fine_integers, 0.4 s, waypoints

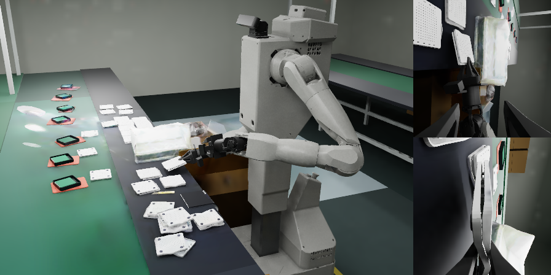R 430 -150 51, 95 -18 -25, 25 -5 97, 10. L 385 97 205, 35 -86 -36, 6 -37 93, 44. Camera 972 1695 876, -33 -88 -34, -94 35 0
43021,-14996,5137,14939,12385,9617,1008,38496,9673,20454,19342,2917,3134,4403

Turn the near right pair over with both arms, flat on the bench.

43329,-14998,3962,14829,12391,9640,0,38495,9680,20346,19293,2955,3114,4511
